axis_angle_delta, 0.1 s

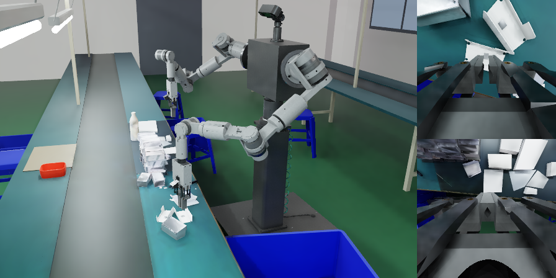R 367 -454 247, -1 2 -100, 1 -100 -2, 0. L 526 288 61, 1 -1 -100, 28 -96 1, 8. Camera 924 1745 915, -31 -89 -34, -94 33 0

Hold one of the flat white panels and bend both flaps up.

right position: 0.0 0.0 0.0; rotation: -0.69 -0.37 -0.62 0.1
left position: -0.1 0.0 0.3; rotation: 0.64 0.76 0.14 0.1; gripper: 0.0
